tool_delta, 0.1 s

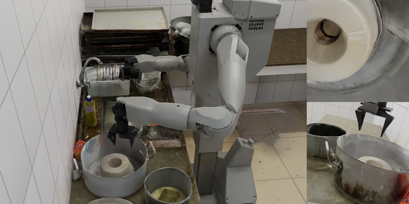R -128 1029 1724, 11 -1 -99, -97 -21 -10, 85. L -142 1091 1246, 0 100 -1, 97 0 -25, 81. Camera 1315, 0 56 83, 100 0 0

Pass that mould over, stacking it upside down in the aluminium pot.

R500500500500500500501 L499502487499500499501
